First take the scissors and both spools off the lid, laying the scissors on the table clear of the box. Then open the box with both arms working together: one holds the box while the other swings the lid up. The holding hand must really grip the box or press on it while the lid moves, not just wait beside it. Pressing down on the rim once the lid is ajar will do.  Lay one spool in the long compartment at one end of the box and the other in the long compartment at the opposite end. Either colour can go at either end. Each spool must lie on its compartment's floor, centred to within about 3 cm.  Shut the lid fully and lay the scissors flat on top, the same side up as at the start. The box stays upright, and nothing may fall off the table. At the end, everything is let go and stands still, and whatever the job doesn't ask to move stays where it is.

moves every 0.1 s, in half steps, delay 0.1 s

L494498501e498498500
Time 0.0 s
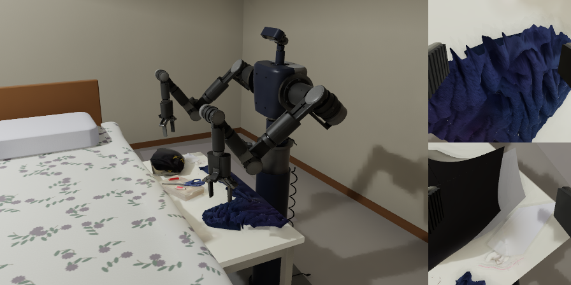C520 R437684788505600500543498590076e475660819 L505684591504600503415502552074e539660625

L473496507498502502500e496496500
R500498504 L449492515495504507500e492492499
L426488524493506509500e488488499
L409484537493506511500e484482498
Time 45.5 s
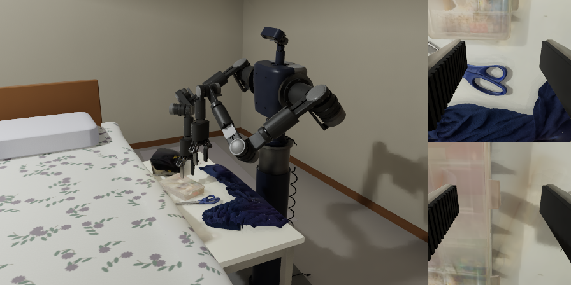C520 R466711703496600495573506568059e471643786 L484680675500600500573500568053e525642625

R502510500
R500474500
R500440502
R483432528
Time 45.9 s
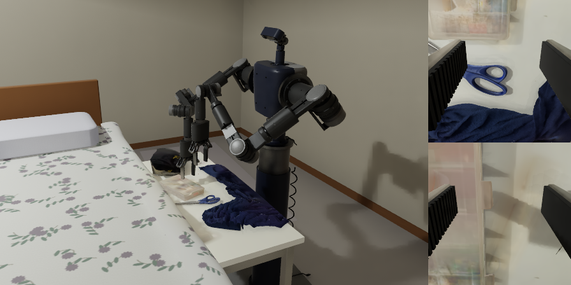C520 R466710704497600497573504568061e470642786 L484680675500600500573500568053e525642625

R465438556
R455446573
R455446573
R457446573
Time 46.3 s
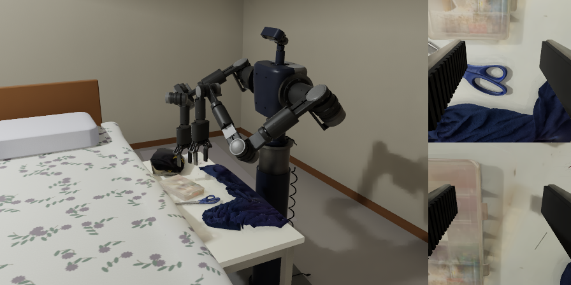C520 R461697714497600496573505568061e465637794 L484680675500600500573500568053e525642625

R457446573
R472468543
R487490513
hold
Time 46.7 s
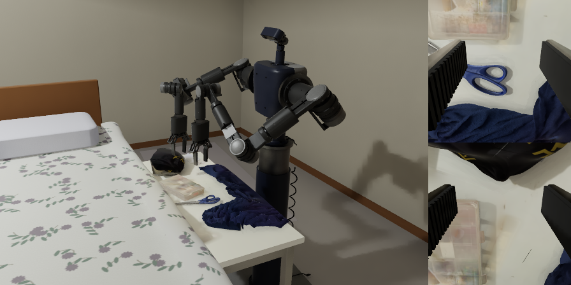C520 R454688726497600496574505567061e461633804 L484680675500600500573500568053e525642625

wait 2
L498506496502492500500e504506498
L492522485502474500500e514524495
L491542467504450500500e527546493
L491560451504432500500e541564490
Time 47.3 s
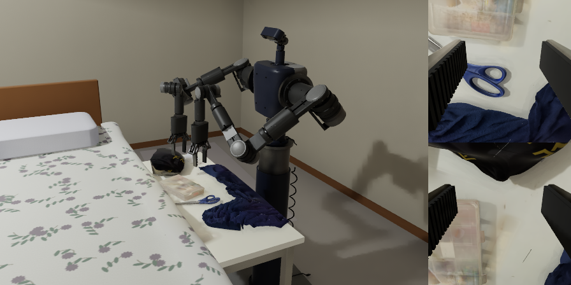C520 R454688726497600496574505567061e461633804 L482683673499600501563500578053e527645624

L498574438504420498500e551574487
L507582427502414498500e559576488
L514584422500416496500e561574490
L523580427497426494500e558564492
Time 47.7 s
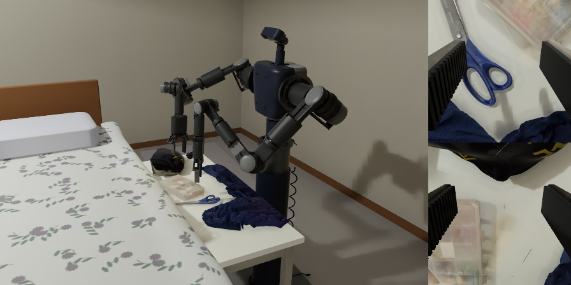C520 R454688726497600496574505567061e461633804 L481697660498600502507498600053e537659622

L524564441498442496500e548548493
L518540464498466498500e532530497
L509518485500488498500e514512499
L502504498
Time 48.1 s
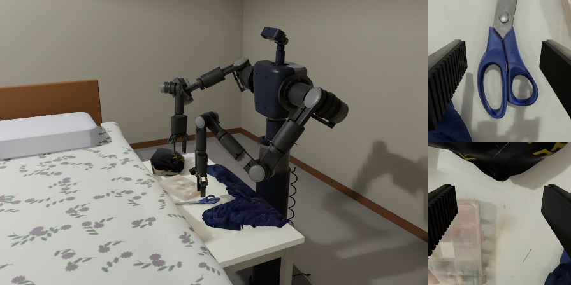C520 R454688726497600496574505567061e461633804 L485707650499600500472500596053e545667621

hold
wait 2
L500512500
L498524502
L500530502500502500500
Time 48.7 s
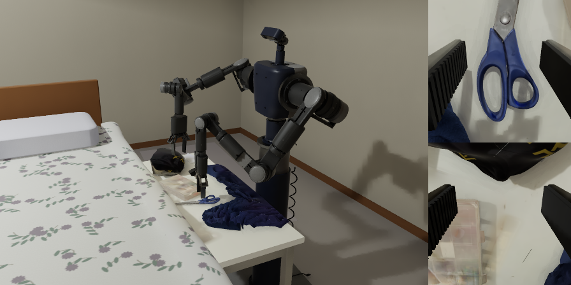C520 R454688726497600496574505567061e461633804 L484709650499600500471499596053e546668621

L500522502e501496474
L500522500e499494470
L499526492
L502530496
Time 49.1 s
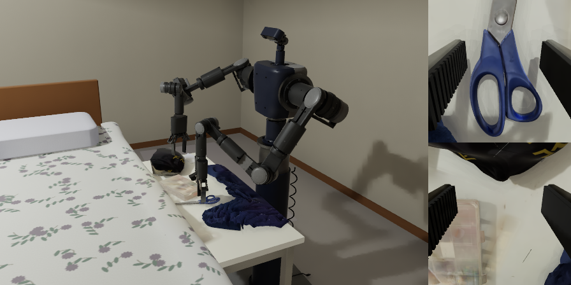C520 R454688726497600496574505567061e461633804 L485715650500600501472499596053e547669617

L502522500
L502510500498502498474e499496486
L502502500498502500474e495492486
L500500496500500500482
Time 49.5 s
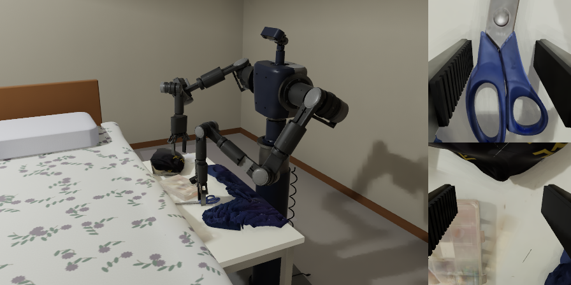C520 R454688726497600496574505567061e461633804 L485718650500600500472500596042e548669616

L500500498500500500488
L500500498500500500488
L500500500500500500488
L500474500
L500448500
L496432500500516502490
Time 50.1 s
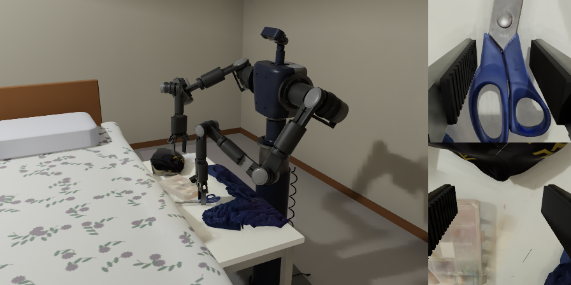C520 R454688726497600496574505567061e461633804 L485714649501600499472501596039e546667614

L496426502500534502490
L494454501500522502490e476468478
L494486499e488484483
L499500494
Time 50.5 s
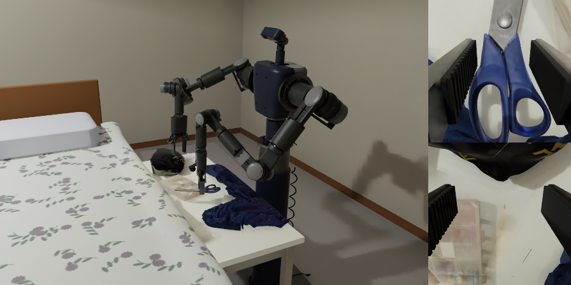C520 R454688726497600496574505567061e461633804 L485704650500600500487500599039e542662613

hold
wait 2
L493498511500504500490e490492503
L476496539502516498490e473472511
L457492569502528498490e452448519
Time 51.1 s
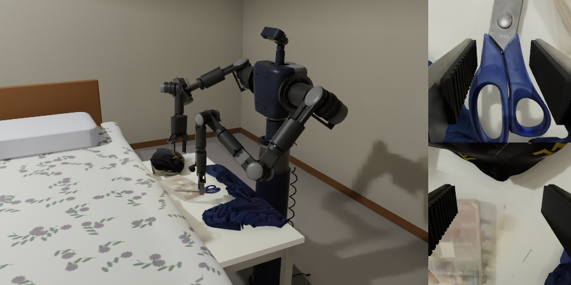C520 R454688726497600496574505567061e461633804 L484705652500600500490500599039e540660613

L443488590502536500490e436426527
L437484595500540500490e431408533
L434482587498538500490e432398539
L435480573498532502490e440396542
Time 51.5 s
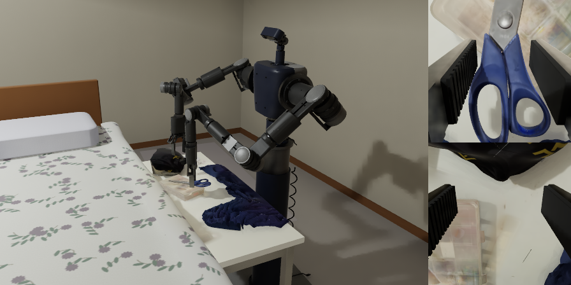C520 R454688726497600496574505567061e461633804 L473704670502600502516498599039e528645618

L441480552496524504490e453404537
L451482533494518505490e467422531
L468486517496510502490e480450522
L486492505e493478509
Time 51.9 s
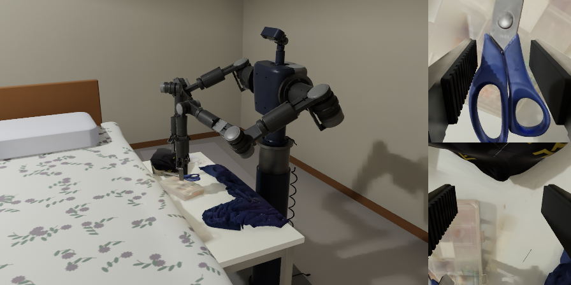C520 R454688726497600496574505567061e461633804 L462701680501600500533500595039e519629625

L496496500
hold
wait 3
L500512502
L498524504
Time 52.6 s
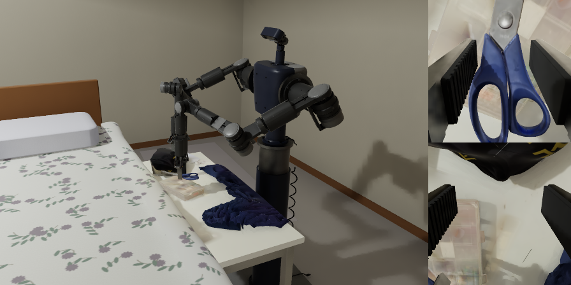C520 R454688726497600496574505567061e461633804 L461700681500600500533500594039e519627626

L500520504e512538517
L502520502e516548520
L505528510
L505532506
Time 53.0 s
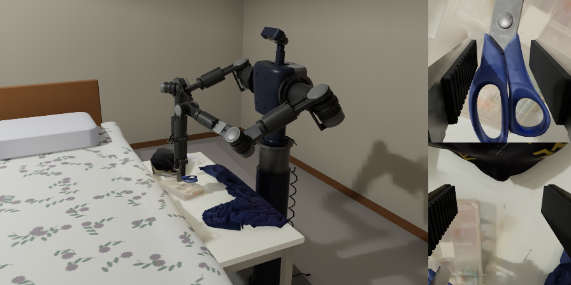C520 R454688726497600496574505567061e461633804 L460704681500600499533501594039e520632629

L502530500e513534513
L502522500e514534515
L505512508502498500514
L502502504500498500512
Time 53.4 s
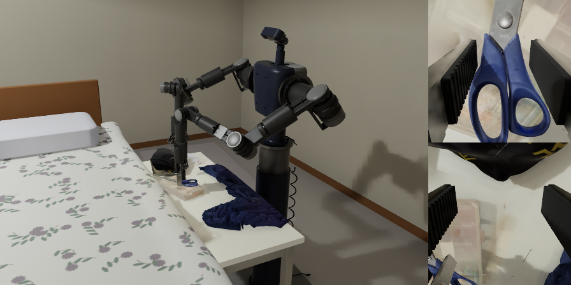C520 R454688726497600496574505567061e461633804 L460709682500600500533500594040e522637631

L502500500500500500510
hold
hold
hold
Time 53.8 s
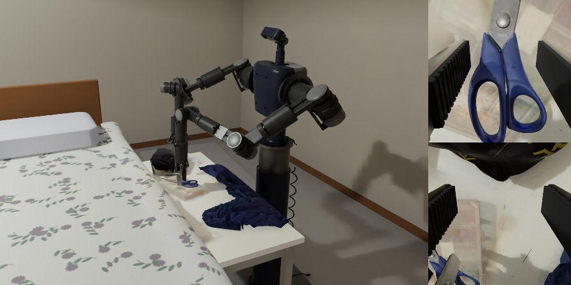C520 R454688726497600496574505567061e461633804 L461709682499600500533500594048e522637631

hold
L500470500
L500440500
L521416492
L549406485
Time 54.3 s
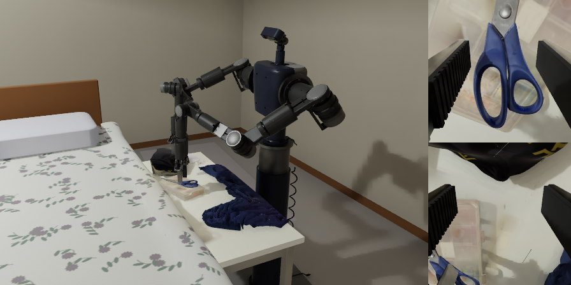C520 R454688726497600496574505567061e461633804 L464699682500600500533500594048e522636630

L531446487
L506484495
hold
hold
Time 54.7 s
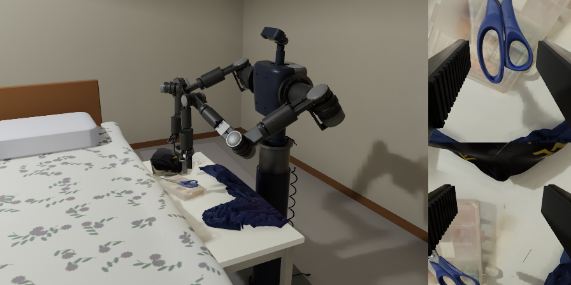C520 R454688726497600496574505567061e461633804 L468692680500600500533500594048e522635627

hold
hold
hold
hold
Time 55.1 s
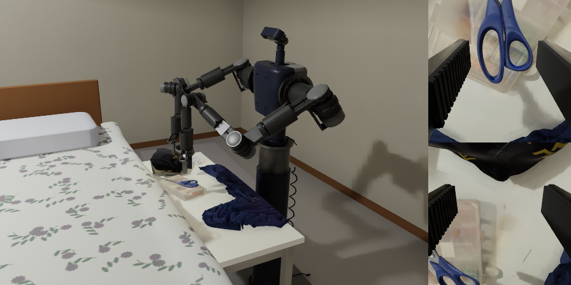C520 R454688726497600496574505567061e461633804 L468692680500600500533500594048e522635627

hold
hold
hold
hold
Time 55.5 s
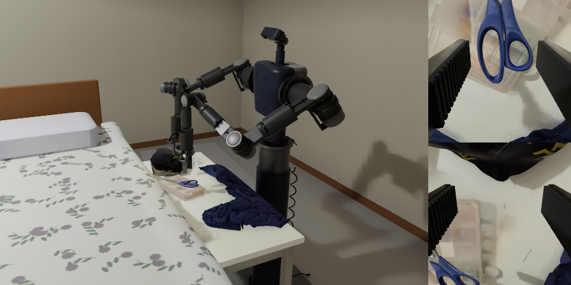C520 R454688726497600496574505567061e461633804 L468692680500600500533500594048e522635627

hold
hold
hold
hold
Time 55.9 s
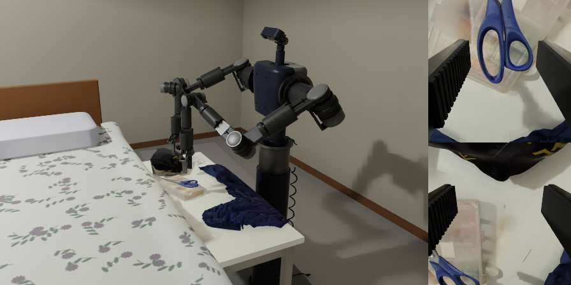C520 R454688726497600496574505567061e461633804 L468692680500600500533500594048e522635627

done
